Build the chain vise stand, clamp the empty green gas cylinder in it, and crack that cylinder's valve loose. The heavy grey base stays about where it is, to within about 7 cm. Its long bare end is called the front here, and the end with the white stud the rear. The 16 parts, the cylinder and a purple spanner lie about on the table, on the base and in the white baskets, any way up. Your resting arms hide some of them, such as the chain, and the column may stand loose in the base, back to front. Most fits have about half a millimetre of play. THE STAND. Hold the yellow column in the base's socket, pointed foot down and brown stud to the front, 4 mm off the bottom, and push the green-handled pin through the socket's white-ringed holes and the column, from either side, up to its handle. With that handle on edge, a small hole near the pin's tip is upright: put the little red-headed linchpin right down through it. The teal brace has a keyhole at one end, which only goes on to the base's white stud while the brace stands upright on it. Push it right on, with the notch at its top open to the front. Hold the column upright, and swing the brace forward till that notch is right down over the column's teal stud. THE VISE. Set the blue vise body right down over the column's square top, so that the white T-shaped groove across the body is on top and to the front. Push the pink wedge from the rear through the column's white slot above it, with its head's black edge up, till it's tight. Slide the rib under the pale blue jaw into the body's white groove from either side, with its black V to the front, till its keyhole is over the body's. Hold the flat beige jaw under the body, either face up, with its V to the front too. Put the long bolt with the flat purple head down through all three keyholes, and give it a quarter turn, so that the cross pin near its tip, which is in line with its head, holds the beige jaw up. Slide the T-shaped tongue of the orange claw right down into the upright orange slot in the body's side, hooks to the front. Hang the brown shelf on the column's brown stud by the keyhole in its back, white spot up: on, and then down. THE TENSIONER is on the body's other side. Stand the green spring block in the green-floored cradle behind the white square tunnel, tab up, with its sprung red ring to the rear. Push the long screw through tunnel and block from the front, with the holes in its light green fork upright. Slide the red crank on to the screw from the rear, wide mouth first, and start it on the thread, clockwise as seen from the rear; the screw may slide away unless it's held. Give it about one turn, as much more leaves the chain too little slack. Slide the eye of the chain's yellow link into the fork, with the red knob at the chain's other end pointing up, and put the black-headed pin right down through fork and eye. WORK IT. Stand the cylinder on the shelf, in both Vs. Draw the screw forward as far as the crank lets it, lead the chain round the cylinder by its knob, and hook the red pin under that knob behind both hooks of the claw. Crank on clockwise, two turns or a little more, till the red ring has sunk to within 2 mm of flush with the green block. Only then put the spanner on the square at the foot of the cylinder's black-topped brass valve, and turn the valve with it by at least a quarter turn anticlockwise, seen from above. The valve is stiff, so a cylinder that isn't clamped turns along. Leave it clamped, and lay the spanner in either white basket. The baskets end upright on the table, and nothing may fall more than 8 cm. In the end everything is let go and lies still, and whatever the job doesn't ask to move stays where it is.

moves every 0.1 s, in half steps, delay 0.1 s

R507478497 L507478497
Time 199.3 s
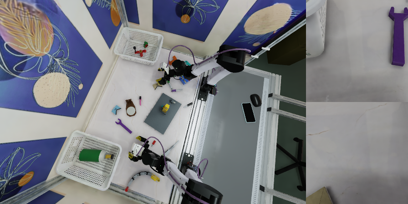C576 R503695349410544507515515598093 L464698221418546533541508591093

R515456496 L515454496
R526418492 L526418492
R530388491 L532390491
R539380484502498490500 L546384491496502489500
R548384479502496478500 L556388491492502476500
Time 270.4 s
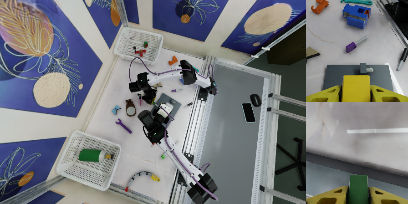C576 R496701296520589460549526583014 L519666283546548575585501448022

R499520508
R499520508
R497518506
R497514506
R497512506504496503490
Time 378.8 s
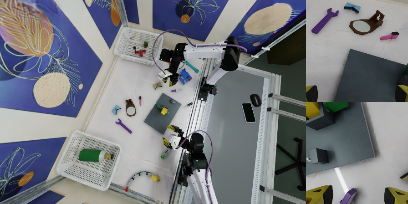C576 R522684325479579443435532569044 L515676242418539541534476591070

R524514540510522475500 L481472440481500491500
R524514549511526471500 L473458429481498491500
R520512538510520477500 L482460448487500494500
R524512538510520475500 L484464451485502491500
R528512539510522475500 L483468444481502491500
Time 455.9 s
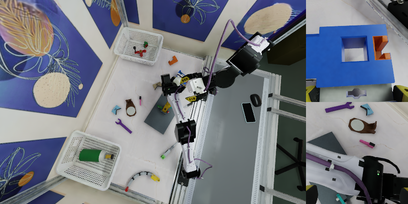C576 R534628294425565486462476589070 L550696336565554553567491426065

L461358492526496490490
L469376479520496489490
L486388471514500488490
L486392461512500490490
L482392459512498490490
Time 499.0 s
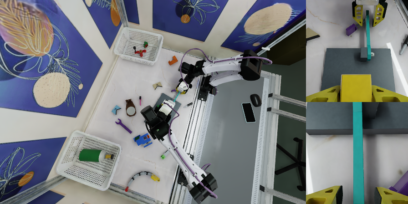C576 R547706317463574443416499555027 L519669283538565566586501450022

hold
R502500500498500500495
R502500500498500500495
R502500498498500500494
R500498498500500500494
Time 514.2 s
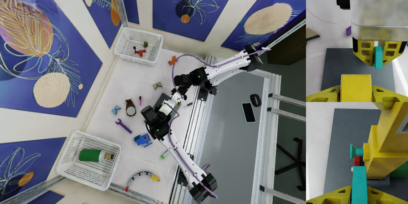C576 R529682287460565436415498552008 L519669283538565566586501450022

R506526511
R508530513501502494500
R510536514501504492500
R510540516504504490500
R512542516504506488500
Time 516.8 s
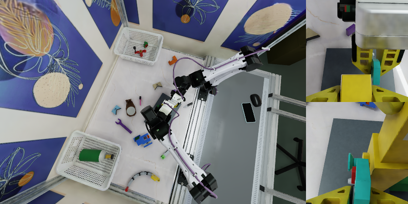C576 R527684284455556430414494551009 L519669283538565566586501450022

R499512494493504493500
R501510496495504493500
R504508499495504493500
R504508499495504491500
R504506501495504491500
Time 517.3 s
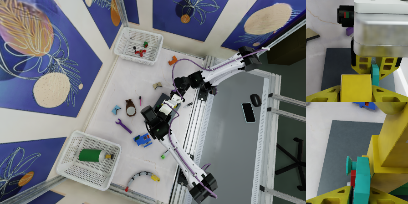C576 R526685283455555430414495551009 L519669283538565566586501450022

R504508501495504491500
R506506501497504491500
R506506501497502493500
R506506499499502494500
R506506499
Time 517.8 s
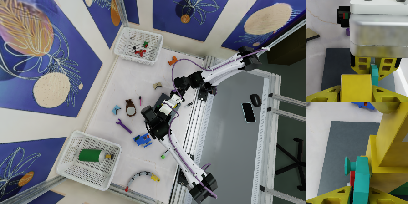C576 R526685283454555430415496552009 L519669283538565566586501450022

R506506501
R506506501
R506506501
R506506501
R506506501
R506504501
R506506501
R506506501
R504504501
R505502497500498498500
R506498491500496500500
R505498493
R505500495
R502498498
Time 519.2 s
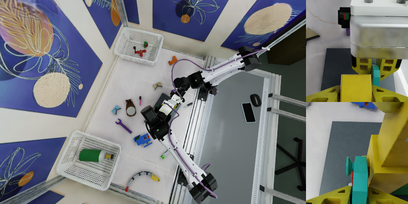C576 R526685283455555430415497553008 L519669283538565566586501450022

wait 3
R503498496
R503498492
R503498494
R501498496
R498496498500500500507
R498496498
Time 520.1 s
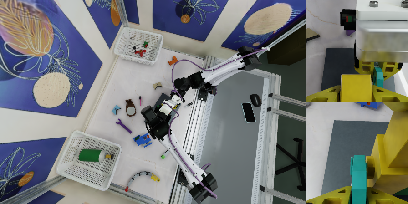C576 R527685282456555430415497552008 L519669283538565566586501450022

R498496498
R498494498
R498494498
R498494498
R497496495
R495496493
R493498493
R493502493
R493500493
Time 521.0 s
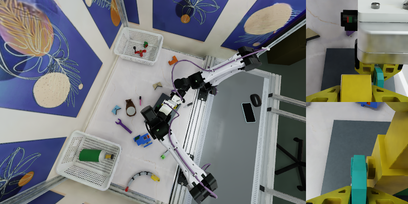C576 R527686282455556430415497552008 L519669283538565566586501450022

R493500493
R495500493
R495500495
R495500495
R495498495
R495498495
R495498495
R493498495498500500490
R492498497
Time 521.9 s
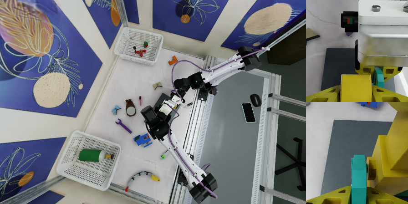C576 R527686282455556430415497552008 L519669283538565566586501450022

R492498497498500500514
R492498497498500500506
R490498496
R485478491494498509500
R485470490492498511500
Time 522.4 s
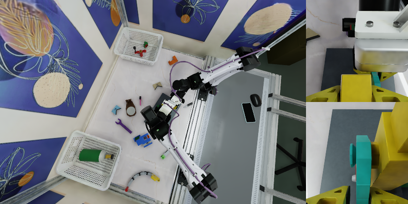C576 R528690283457560432415500553014 L519669283538565566586501450022

R485470490492498511500
R485470490492498511500
R487472490494498511500
R489476492494496509500
R493478493495496507500
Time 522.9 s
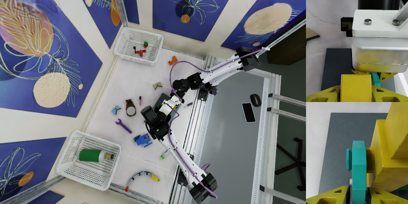C576 R527689283456559432416499554014 L519669283538565566586501450022

R493478493495496507500
R493480491495496507500
R493480493495496507500
R493480493497498508500
R493482493497498508500
R499482504497498506500
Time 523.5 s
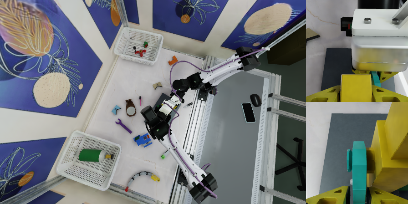C576 R527689283456558431415499553014 L519669283538565566586501450022

R506484513500500502500
R513480522
R518484527
R521498530507500495500
R532514538510502487500
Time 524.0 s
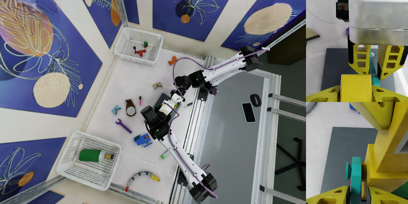C576 R526681283454552428415496552014 L519669283538565566586501450022

R541520547511504482500
R542530541512504478500
R540542529512502476500
R538554518512502474500
R536558518512502474500
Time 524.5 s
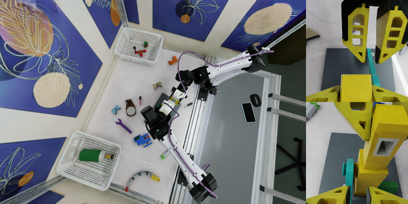C576 R527675287452549428415492552014 L519669283538565566586501450022

R532556517512504476500
R530554517510504475500
R528550517510504477500
R524546516509504479500
R520540513507504483500
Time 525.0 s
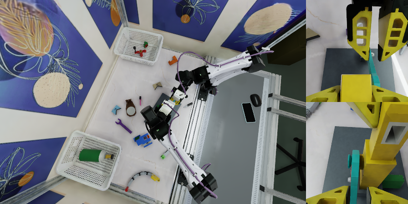C576 R529677288454553428414495551014 L519669283538565566586501450022

R515534509506504487500
R511526506504504490500
R506514503
R502504500
hold
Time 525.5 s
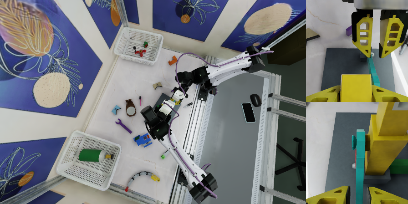C576 R531682290457558431415499553014 L519669283538565566586501450022

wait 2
R497512495500500500506
R493524495500500500506
R491532494
R485526493
R483510493497500508500
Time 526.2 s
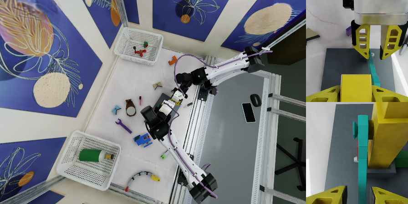C576 R532687290458560432415501553019 L519669283538565566586501450022

R478500488496500510500
R478498484496500510500
R479502482497500508500
R481504483497500506500
R479504482497500506500
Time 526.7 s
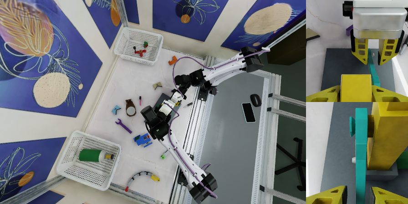C576 R531690289458560432415501553019 L519669283538565566586501450022

R482500485497500506500
R484496489497500508500
R487494492497500508500
R489494494497500506500
R489494494
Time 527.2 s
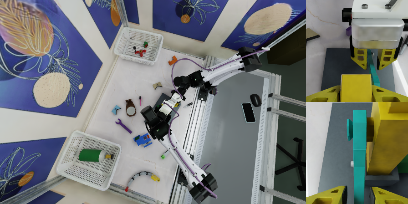C576 R530691288457559432415500553019 L519669283538565566586501450022

R489494494
R491494494
R493494495
R497494495
R498496498
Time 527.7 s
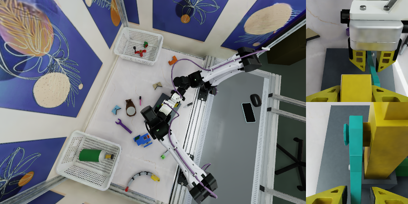C576 R529690287456558431415499553019 L519669283538565566586501450022

hold
R500498500500500500481
R500500500500500500481
R498498502502500500493
R496498501502502500493
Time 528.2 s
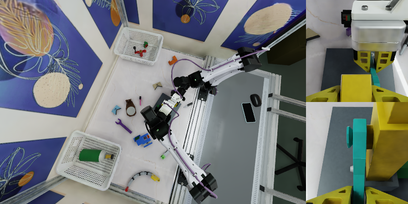C576 R529690286457558431415500553008 L519669283538565566586501450022

R498500502502502500493
R498498502
R496500501
R496498501
R498498502
R498498502
R498500502
R498500502
R497498504
R498500502
R498502500504500499493
R498504498507500497493
R498506498509500495493
R496506497509500493493
R498506498509500493493
R498506498509500493493
R498506498509500493493
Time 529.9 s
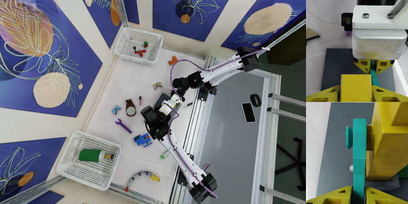C576 R528691286458562433415499553007 L519669283538565566586501450022

R498506498507500493493
R498506498507498493493
R498506498509498493493
R496508497509500493493
R496508497509500495493
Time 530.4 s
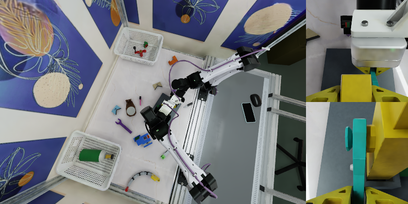C576 R528691286460565436415500553008 L519669283538564566586501449022

R496508497507500497493
R496506497
R498506498
R499506496
R499506496
R499506496
R499506496
R498504498502500498493
R500500500500500500493
R500500500500500500514 L500500500500502500522
R500500500500500500511 L500498500500502500522
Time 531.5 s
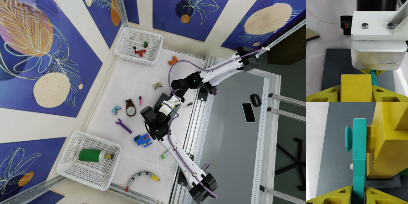C576 R528691286460566437415500553008 L519669283538564566586501449023

R500500502500500500509 L500498500500500500519
hold
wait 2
R509488508 L494488489
R513478518 L485476477
R523466530 L476474464498496500500
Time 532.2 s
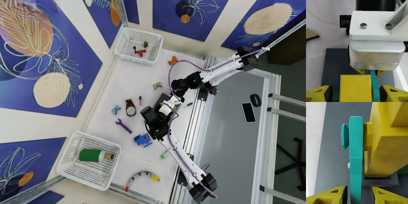C576 R528692286460567438416499554018 L519669283538565566586501449043

R532452540 L465470454500494502500
R531438544490494509500 L452478444499484504500
R529432547484494514500 L449486437497478504500
R522440538477492517500 L449496429497472506536
R518446523473490518500 L450508423493468507536
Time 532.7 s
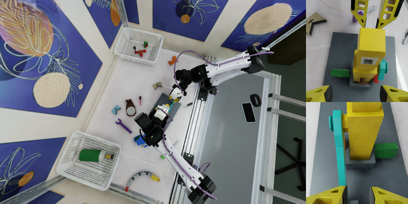C576 R529683297453563438419497558018 L511670275534566567590498457051

R515458507475488516500 L456508436493470507519
R515460505474486520540 L449510441494468511500
R513460506473488526540 L443512440494464513500
R509462508475488526532 L445512440494464513500
R509456508476488533512 L444512436494462513500
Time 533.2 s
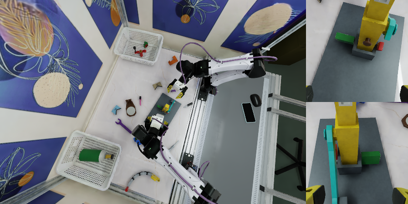C576 R529676303447549431420497560060 L505676262523571567596493473078

R511450510478486537507 L442514434494460513500
R513454510480488535500 L447512439494464513500
R516452513480486537500 L448516435494462513500
R520450513481486541500 L450518431493460515500
R522454512484486538500 L456514436494462513500
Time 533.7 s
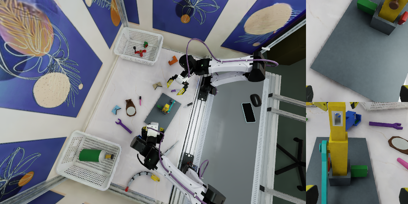C576 R528670308440531426421490560069 L499683249510574566600493494078

R529454511486484538500 L454514432493460515500
R533454511488484539500 L453516429493458515500
R535464510489486533500 L458514434494462513500
R536468504492484527500 L459516430492460513500
R535472500494484523500 L460514435491462515500
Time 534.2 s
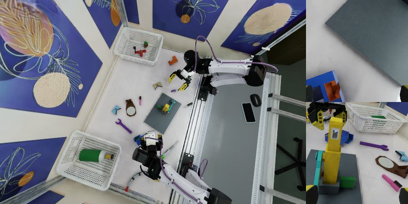C576 R530664313437513423423478560069 L495691236496578562598493516078

R532476501495486519500 L466514434491462515500
R529488497496488513500 L467502452493472515500
R524494492497490508500 L468498460496474513500
R520498489497492504500 L470498463496476513500
R518500491496494501500 L474500459496476513500
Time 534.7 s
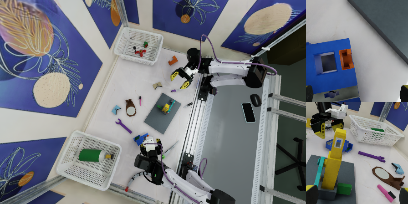C576 R532660315439506421423470557069 L494696228486580558595494531078

R517502493496494501500 L476498462494478513500
R517504493496494499500 L473494467496480513500
R513500494 L474490475496484513500
R509500497 L476490476496484512500
R504504499 L478490474496484512500
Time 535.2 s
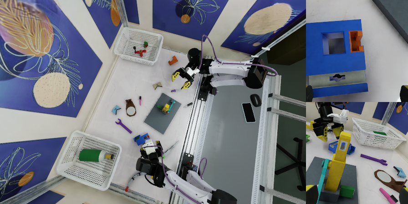C576 R534659314441505419422469555069 L494699224481581555592495538078

R502506500 L479492470496484512500
R500506500 L479494468496484513500
R500504500 L478492476496486513500
L477488482496488513500
L476484486498490514500
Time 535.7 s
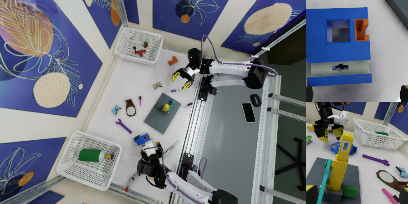C576 R535660313442505419421471555069 L494700221479582554591496542078

L476484486498490512500
L478484486498490512500
L478484486498492512500
L482486489498492510500
L487492492497496506500
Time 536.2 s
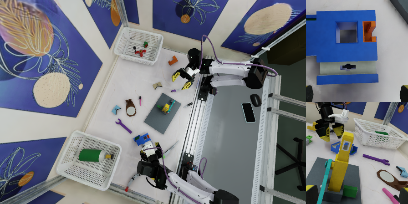C576 R535660313442505419421471555069 L492699220475581553589499545078

L495498495
hold
hold
hold
hold
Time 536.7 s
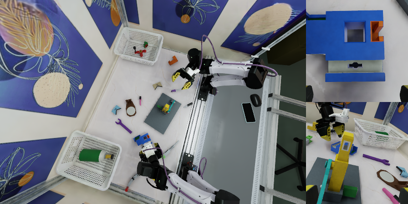C576 R535660313442505419421471555069 L491698219472581551589501546078

hold
L494512509
L489526516500498500500
L484538524
L488546526
L492544525
L491532521
L491528519
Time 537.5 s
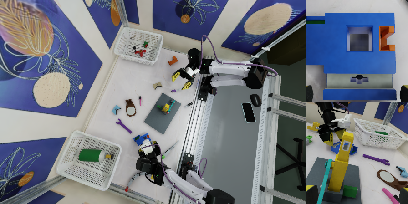C576 R535660313442505419421471555069 L488703222471581551588501548078

L495526517
L499528518
L501528516
L501530516
L502528512
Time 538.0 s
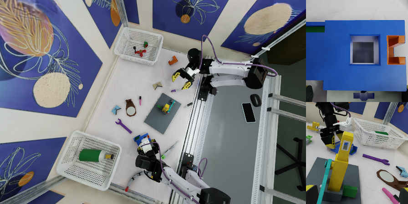C576 R535660313442505419421471555070 L486706224470581551588502548078

L504522511
L507518507
L509516508
L509516508
L509516508
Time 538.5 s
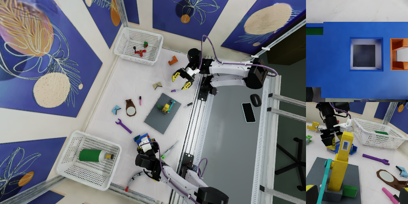C576 R535660313442505419421471555070 L486707225470581551588502548078

L507514505
L506510501
L502504500
hold
L502500500500500500460
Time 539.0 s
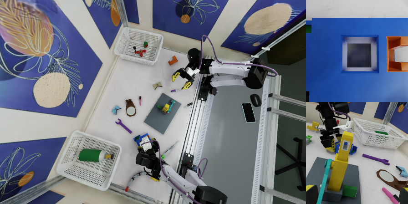C576 R535660313442505419421471555070 L486709225471581551588501548078

L502500500500500500460
L500500500500500500460
L500500500500500502460
L500500500500500502460
hold
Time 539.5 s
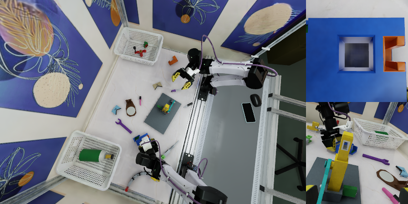C576 R535660313442505419421471555070 L487709226471581551588501548064

hold
hold
hold
L502476500
L504452503500502500490
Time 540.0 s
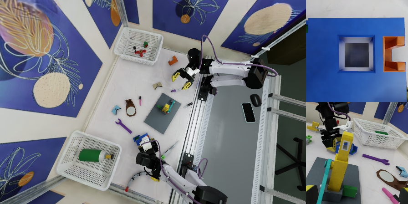C576 R535660313442505419421471555070 L486709226471581551588501548064

L517420523498514500490
L523386548498528502490
L527360573501540504490
L535354581501548504490
L550366577498552502490
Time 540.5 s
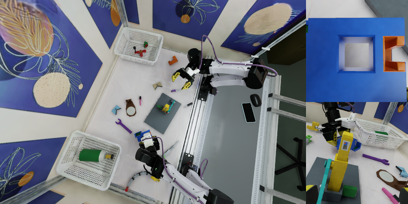C576 R535660313442505419421471555070 L489696233477582552593502537064

L561376575496554497490
L567384576497556495490
L565392575495556493490
L567404574495558491490
L571410572495558491490
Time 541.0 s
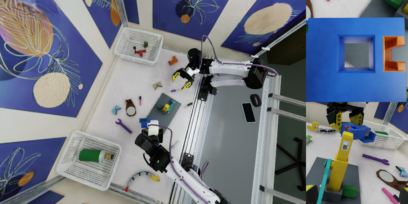C576 R535660313442505419421471555070 L497674251492584554600507505064

L572412570495558491490
L572414568498558489490
L569424560498554489490
L567434549498550488490
L564448541496544487490
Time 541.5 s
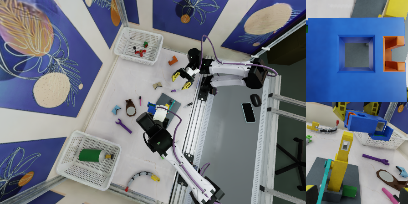C576 R535660313442505419421471555070 L505660267508586550596507473064

L559456534498540488490
L555466525498534488490
L547470512500526488490
L538482504502520488490
L531492497504514488490
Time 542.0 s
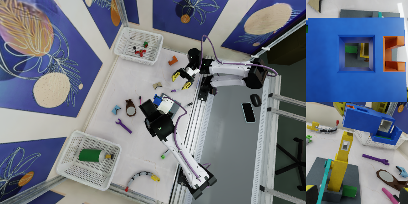C576 R535660313442505419421471555070 L510656275517588544589505455064

L527496498504512488490
L526502500504510488490
L526502504506510489490
L523504506508510489490
L521498509511510492490
